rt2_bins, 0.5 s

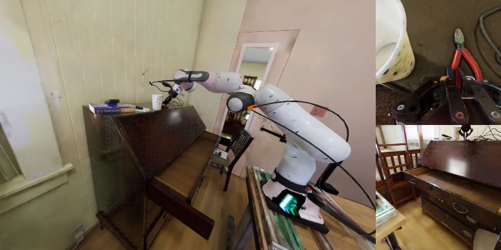R 872 -176 269, 48 18 -86, 36 -93 0, 10. Camera 348 584 438, 32 -89 -32, -91 -39 16

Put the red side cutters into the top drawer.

0 102 124 157 128 128 136 255
